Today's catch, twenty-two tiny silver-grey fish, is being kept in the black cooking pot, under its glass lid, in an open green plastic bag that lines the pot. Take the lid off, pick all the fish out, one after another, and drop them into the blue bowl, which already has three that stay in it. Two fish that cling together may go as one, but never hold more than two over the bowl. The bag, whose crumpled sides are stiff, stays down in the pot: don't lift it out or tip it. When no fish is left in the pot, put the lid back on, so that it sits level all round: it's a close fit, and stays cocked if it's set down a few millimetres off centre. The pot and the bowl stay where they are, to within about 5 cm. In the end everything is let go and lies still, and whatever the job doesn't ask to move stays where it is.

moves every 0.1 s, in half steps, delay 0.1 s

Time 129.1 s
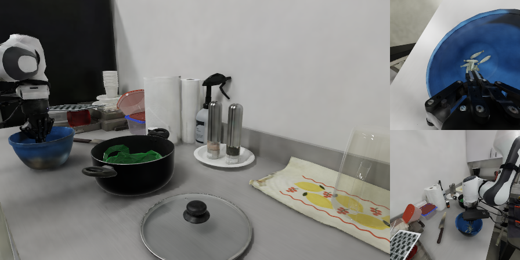C517 R370576440498600499514501599015e365424364

R547416503502498504515
R555414492501498506505
R562418481501498506500
R570436474501498506500
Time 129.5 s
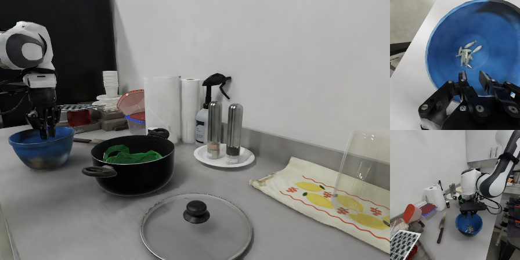C517 R378566441497600501514500599031e367420359

R573450468501496508500
R577468467499496508500
R579480467499496508500
R581488469499496508500
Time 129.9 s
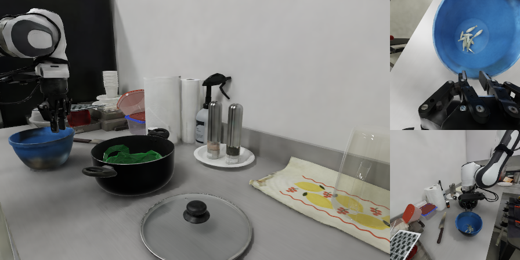C517 R389561437494600501514500599031e369417353

R582492473501498508500
R582492477501498508500
R584490479501498508500
R587490482501496508500
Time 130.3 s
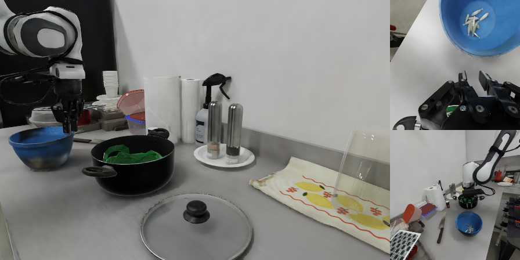C517 R402560432491600501514500599031e373417351

R589492484499496508500
R591496484499496508500
R593500486499498510500
R595504486501498510500
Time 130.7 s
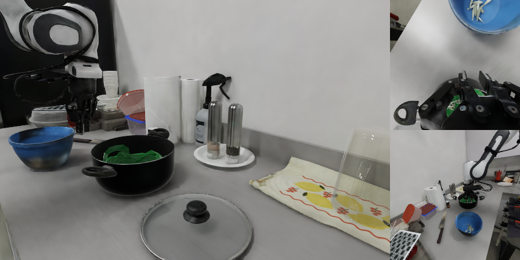C517 R415558427488599501514500599031e378418349

R595506488501498510500
R595516488501498510500
R593522488501496510500
R568522497501496508500
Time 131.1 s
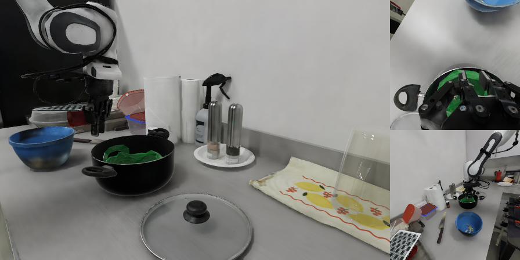C517 R428559423485599502514500599031e383420348

R558532500499498506500
R549538503499498506500
R545540503499498506500
R539534504501498506500
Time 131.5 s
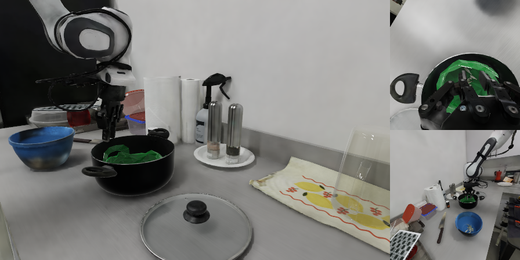C517 R434563422483598502513500599031e387423349

R537532504501498506500
R533528504
R529526505
R525524505
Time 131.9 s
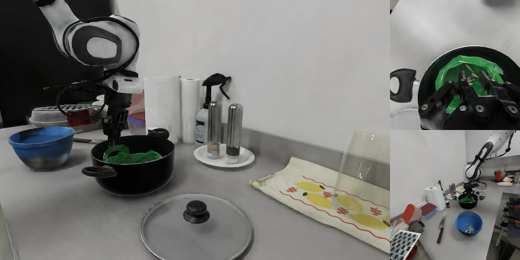C517 R437567421481598502513500599031e390426351

R525524505
R525524505500498504500
R526524503
R525522503
